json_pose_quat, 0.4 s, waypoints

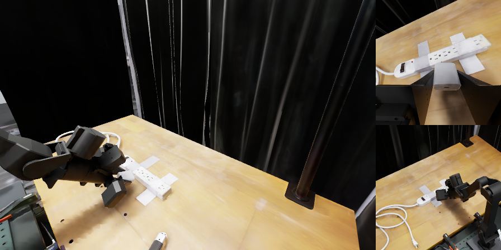R 370 -28 58, 70 0 -71, -24 -94 -24, 38. Camera 206 -429 438, 70 57 -44, 63 -78 0
{"arm": {"position": [0.370, -0.028, 0.058], "rotation": [0.067, -0.912, 0.158, -0.374], "gripper": 0.038}}

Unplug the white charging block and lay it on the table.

{"arm": {"position": [0.354, -0.033, 0.022], "rotation": [-0.025, -0.876, 0.040, -0.480], "gripper": 0.027}}
